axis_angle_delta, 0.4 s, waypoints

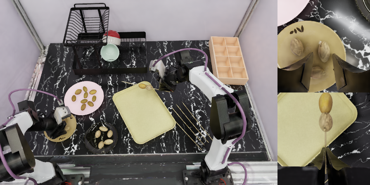R 381 -137 129, 21 67 -71, 96 -29 1, 2. L 241 321 34, 34 -55 -76, -86 -51 -2, 37. Camera -151 -25 956, 53 -1 -85, -4 -100 -1

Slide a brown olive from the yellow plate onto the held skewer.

right gripper: 0.0
left position: -0.5 -0.2 -0.7; rotation: -0.42 0.91 0.07 0.8; gripper: 3.2
